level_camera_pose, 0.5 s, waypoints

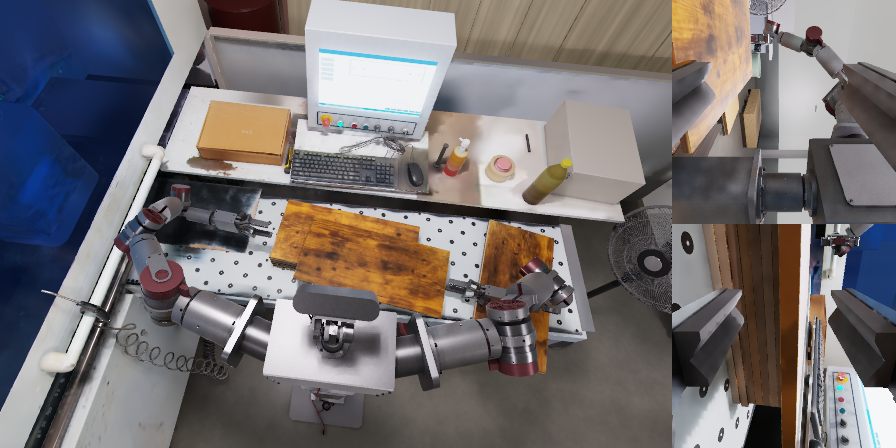R 451 1273 413, -95 12 29, -11 -99 4, 50. L -221 1157 578, 98 0 -21, 0 -100 -1, 67. Camera 1379, 2 89 46, 100 -2 0
R613818353405512529489401504050 L445789395598500479500400499067

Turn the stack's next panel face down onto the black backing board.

R592818359404501526500400500044 L445789394598500478500400500068
